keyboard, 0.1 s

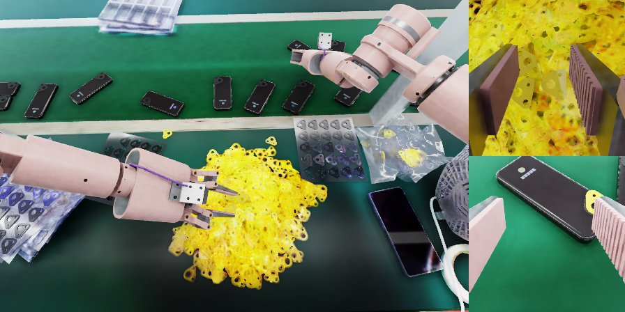R 201 453 525, 6 58 81, 100 1 -8, 53. L -16 422 111, 64 76 5, -14 19 -97, 32. Camera 497, -1 90 44, 100 1 0

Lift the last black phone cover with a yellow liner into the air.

R> d5 f2 w3 e1 x43 L> z2
